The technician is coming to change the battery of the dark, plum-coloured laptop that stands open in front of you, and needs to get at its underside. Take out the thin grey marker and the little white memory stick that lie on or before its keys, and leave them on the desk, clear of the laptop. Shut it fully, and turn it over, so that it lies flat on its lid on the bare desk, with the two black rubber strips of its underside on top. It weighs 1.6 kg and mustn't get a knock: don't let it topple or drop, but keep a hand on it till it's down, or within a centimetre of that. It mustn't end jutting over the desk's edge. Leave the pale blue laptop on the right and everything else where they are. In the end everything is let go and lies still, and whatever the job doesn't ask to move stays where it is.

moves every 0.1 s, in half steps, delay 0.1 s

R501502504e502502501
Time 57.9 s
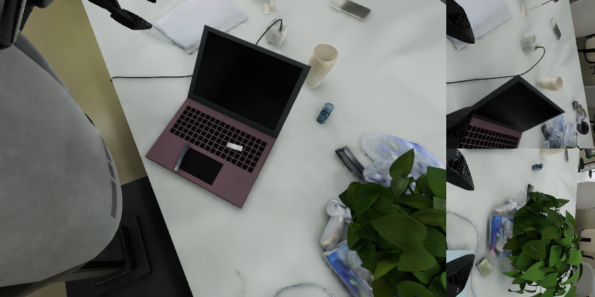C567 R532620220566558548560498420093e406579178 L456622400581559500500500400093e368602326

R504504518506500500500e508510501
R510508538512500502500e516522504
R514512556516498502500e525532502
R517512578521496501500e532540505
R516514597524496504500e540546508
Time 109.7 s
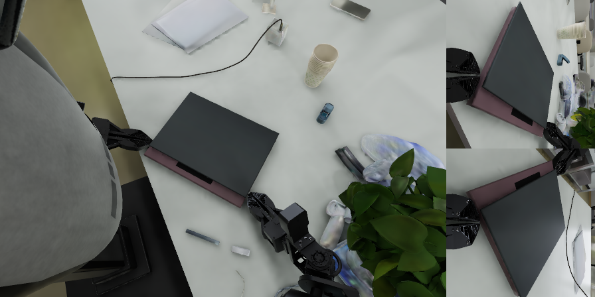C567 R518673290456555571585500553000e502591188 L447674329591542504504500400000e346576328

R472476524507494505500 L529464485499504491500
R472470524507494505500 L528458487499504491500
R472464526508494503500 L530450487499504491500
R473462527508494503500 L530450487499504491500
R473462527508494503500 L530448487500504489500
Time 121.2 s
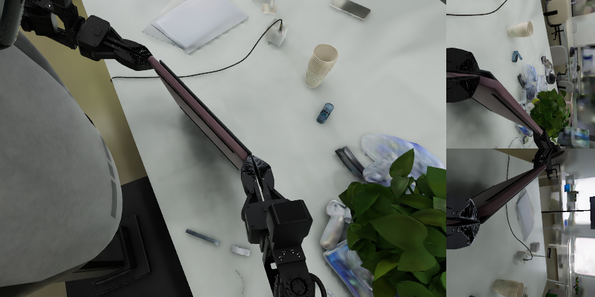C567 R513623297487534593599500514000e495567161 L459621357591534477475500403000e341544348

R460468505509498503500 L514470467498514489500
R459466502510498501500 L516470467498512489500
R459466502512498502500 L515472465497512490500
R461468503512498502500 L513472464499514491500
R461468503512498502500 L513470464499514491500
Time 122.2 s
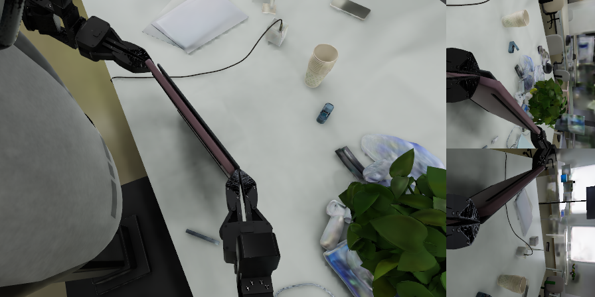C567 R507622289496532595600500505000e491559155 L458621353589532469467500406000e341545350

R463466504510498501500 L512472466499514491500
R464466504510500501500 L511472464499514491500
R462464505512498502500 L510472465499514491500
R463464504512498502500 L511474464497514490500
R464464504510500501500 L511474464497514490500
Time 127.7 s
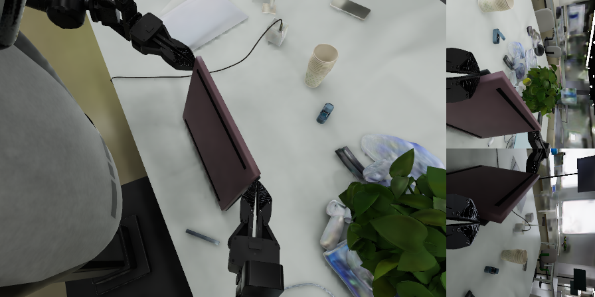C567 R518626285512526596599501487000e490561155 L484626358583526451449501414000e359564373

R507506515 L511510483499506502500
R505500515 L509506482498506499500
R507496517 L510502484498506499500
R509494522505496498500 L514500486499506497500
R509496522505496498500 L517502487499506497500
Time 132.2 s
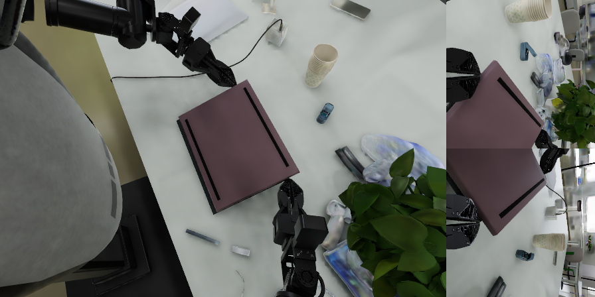C567 R543662297512540591599501487000e495589177 L510659370580539453449500414000e387591376

R490482539509496499500 L510500467497506497500
R488482538509496499500 L508500467497506497500
R488484538511494500500 L510504465497508497500
R488486538511494500500 L510506465495508496500
R488486540509494499500 L508506465495508496500
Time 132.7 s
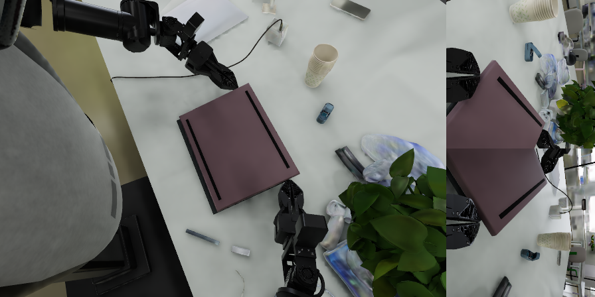C567 R544666297512541590599501487000e495591180 L511663371579540454450500414000e390594374

R488484540509494499500 L508504465495508496500
R488484540511494500500 L508504465495508496500
R488482540511494500500 L508502465498508495500
R488480540511496498500 L509502463498508495500
R487478542511494498500 L509500463495506496500
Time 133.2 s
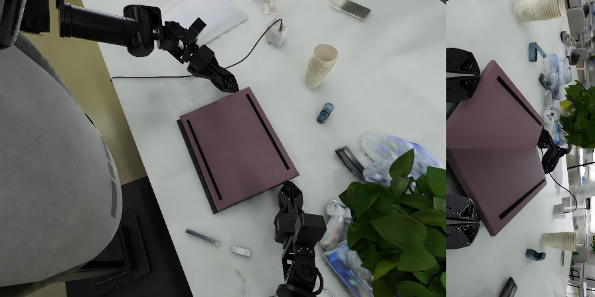C567 R545670298512542590599500487000e495593183 L512667371579540454449501414000e393596373

R485478541511494500500 L507498462495506496500
R485476541511494500500 L507498462495508496500
R485474541511494500500 L507496462495508496500
R485474541511494500500 L507496462497508497500
R485474541511494498500 L507496462498508495500
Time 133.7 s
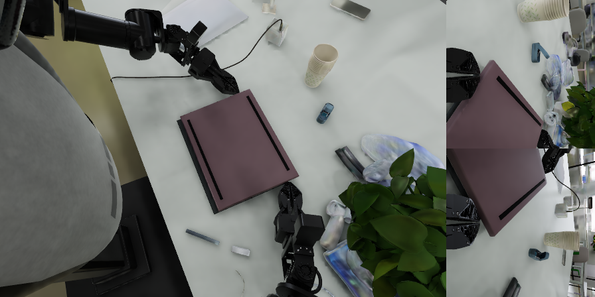C567 R546673298512542590599501487000e495595185 L512670371579540454450500414000e395598371

R485474541510494497500 L509496463496508494500e510514484
R485472541511494500500 L510494461495508496500
R485472541511494500500 L507494462495508496500
R485472541511494500500 L505494462497508497500
R483472541511494500500 L505494462497508497500
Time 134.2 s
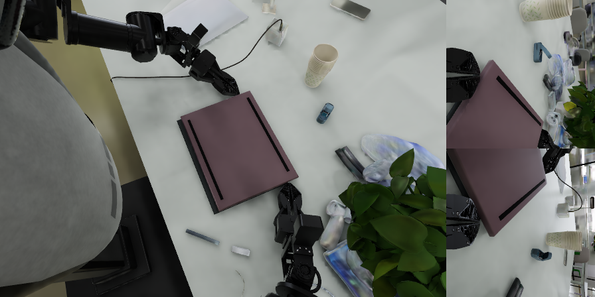C567 R546675298512542590599501487000e495596186 L513671371579540454450500414000e396599370

R481474540509494499500 L503496461497508497500
R482476538509494499500 L503498461495508496500
R482478538509494499500 L503500463494508498500
R482476538509494499500 L503498463496508499500
R480474537508494501500 L502498460496508499500
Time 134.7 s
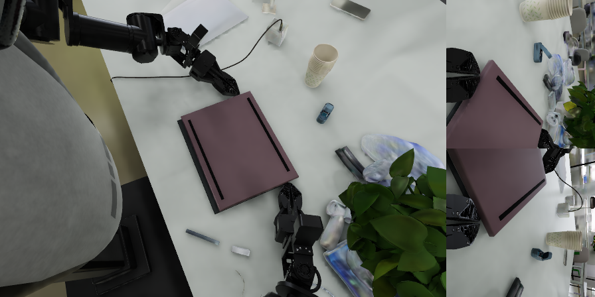C567 R546675298512542590599500487000e495596187 L513672372579540454449500414000e397599370

R480474537508494501500 L502498460496508499500
R480474537508494501500 L501498462496508499500
R500500500500500500500 L500500500500500500500
hold
R499496504 L499500496
R499496504 L499498496
R501494504 L499498496
R501494504 L499498496
R501494504 L500498494
R501494504 L499498496
R501494504 L501498496
R501496504 L501498496
R501496504 L499498496
R501496504 L499498496
R503496497 L499498502
R507496492 L495498509
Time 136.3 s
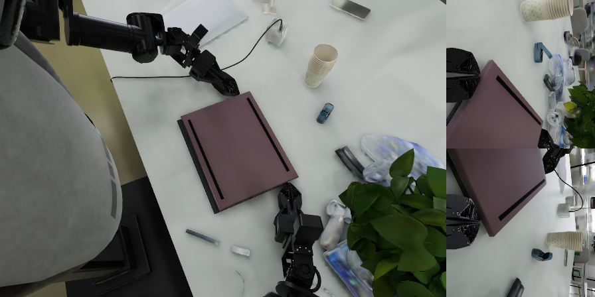C567 R546675298511542590599500487000e495595186 L512672372579540453449500414000e396599371

R508484484 L490486516
R509472476 L484476522
R499452461498502499528 L467456522502498501528
R488440451498502499528 L452440517502498501528
R469424444499502497540 L434426506502500501540
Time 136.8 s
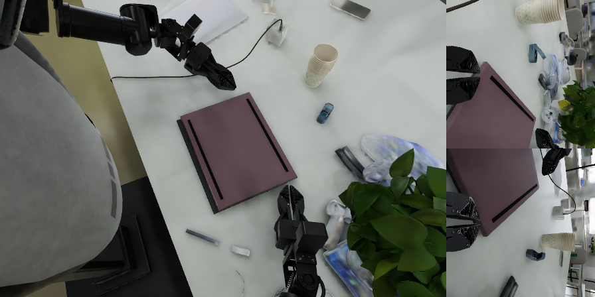C567 R543665292510540591599501488019e494588177 L507662374580538453449500414018e388592374

R454420443498502499540 L423420500501500503540
R452432451497500501540 L428434493503502503540
R459446460498500499540 L438448490503502503540e440432508
R479474475498502499536 L464474493501500503537e465468498
R500496489498502499524 L488494504502498501524
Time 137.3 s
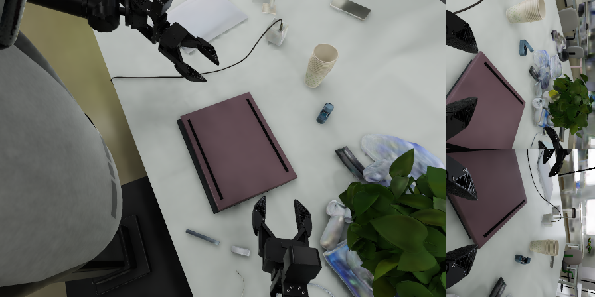C567 R532649282511540591599501488079e492574162 L492647372579539452448500414079e373576379

R508504494498502499513 L498500506502498501513
R511504493498502499505 L500502506
R510504495 L500502506
R510504495 L500502506
R508504496 L500502506
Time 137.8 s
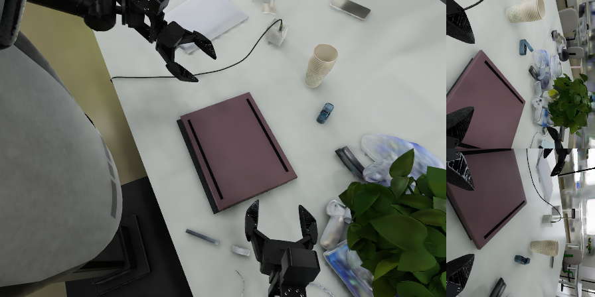C567 R533649282511541591599501488092e492573162 L492647372579539453449500414092e372575379

R505502498 L499502504
hold
hold
hold
hold
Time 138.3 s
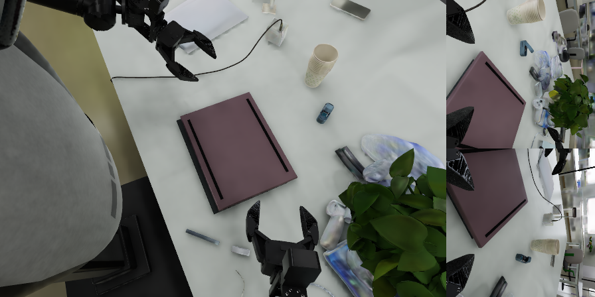C567 R533649282511541590599501487092e492573162 L492647373579540453449500414092e372575379

hold
hold
hold
hold
hold
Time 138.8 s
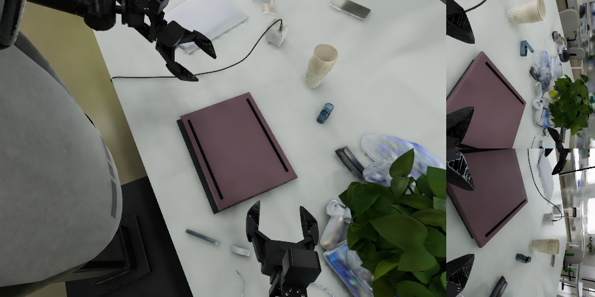C567 R533649282511541590599501487092e492573162 L492647373579540453449500414092e372575379

hold
hold
hold
hold
hold
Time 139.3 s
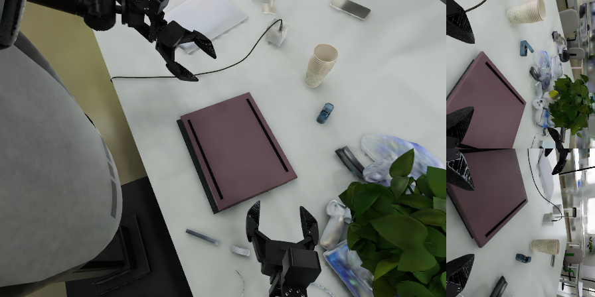C567 R533650282511541590599501487092e492573162 L492647373579540453449500414092e372575379

done
